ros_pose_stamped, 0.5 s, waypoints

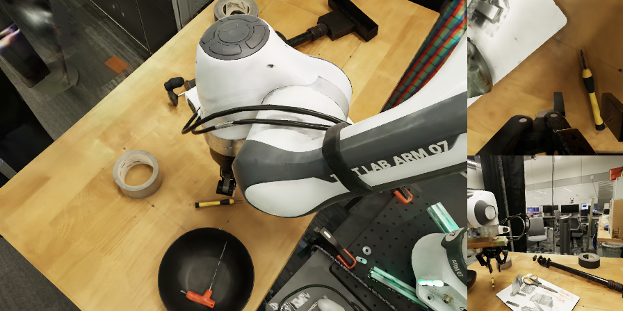R 406 250 93, 0 0 -100, -63 77 0, 32. Camera 220 401 656, 35 -29 -89, -64 -77 0
pose: {position: {x: 0.4061, y: 0.2503, z: 0.0934}, orientation: {x: 0.336, y: -0.942, z: 0.000, w: 0.001}}
gripper: {position: 0.0318}

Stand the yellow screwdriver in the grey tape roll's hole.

pose: {position: {x: 0.3985, y: 0.2691, z: 0.0675}, orientation: {x: 0.467, y: -0.884, z: -0.001, w: -0.002}}
gripper: {position: 0.0317}
